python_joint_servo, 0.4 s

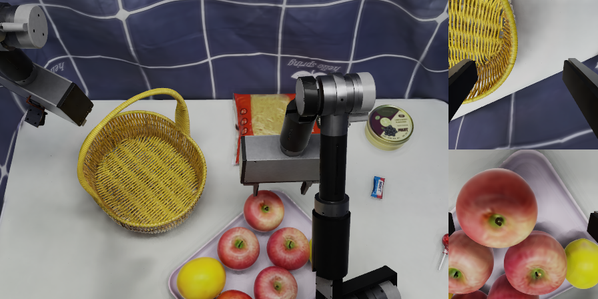R joints 134 -115 -95 -93 -21 139 3, 412 -119 119, 0 1 -100, 4 -100 -1, 82. L joints 135 -115 86 89 -24 32 -154, 535 268 187, 21 -6 -98, 48 88 5, 51. Camera 74 -16 883, 48 0 -88, 0 -100 0
right.servo_j([2.341, -2.014, -1.654, -1.622, -0.372, 2.423, 0.053])
right.gripper.move(0.082)
left.servo_j([2.352, -2.008, 1.497, 1.549, -0.427, 0.566, -2.691])
left.gripper.move(0.051)

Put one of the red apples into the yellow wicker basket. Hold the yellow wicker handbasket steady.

right.servo_j([2.370, -2.001, -1.726, -1.560, -0.257, 2.414, 0.114])
left.servo_j([2.422, -2.003, 1.488, 1.505, -0.420, 0.580, -2.772])
left.gripper.move(0.047)
